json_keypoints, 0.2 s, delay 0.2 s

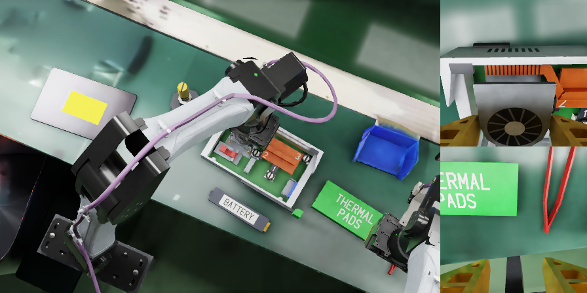R 220 -262 102, 0 0 -100, -14 -99 0, 36. L 332 53 67, 3 -1 -100, -14 -99 1, 49. Camera 57 -7 1064, 22 9 -97, 39 -92 0
{"right": {"points": [219.7, -262.3, 222.3, 223.5, -234.0, 102.4, 215.9, -289.9, 102.3]}, "left": {"points": [328.1, 54.3, 186.9, 326.6, 18.9, 67.2, 336.6, 87.5, 66.8]}}

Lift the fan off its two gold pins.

{"right": {"points": [219.6, -262.4, 222.4, 223.5, -234.3, 102.5, 216.1, -289.6, 102.3]}, "left": {"points": [340.1, 57.0, 220.0, 335.9, 27.8, 100.0, 344.0, 86.1, 100.0]}}
